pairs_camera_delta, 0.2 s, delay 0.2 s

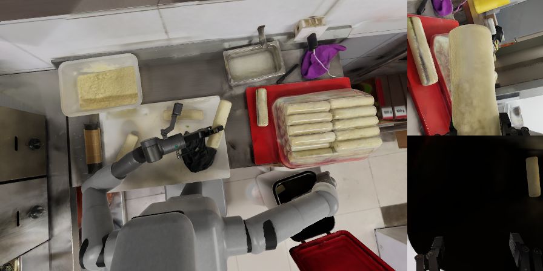R 603 397 1130, 7 63 78, -34 -72 61, 71. L 54 -29 739, 92 -32 22, 27 10 -96, 43. Camera 952, 0 -9 -100

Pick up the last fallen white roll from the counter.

R: position x=+0 y=+0 z=+0 rotation rx=+0.0 ry=+0.0 rz=+0.0 grip=+1 | L: position x=+31 y=+37 z=+17 rotation rx=-2.2 ry=-4.5 rz=+5.1 grip=-4
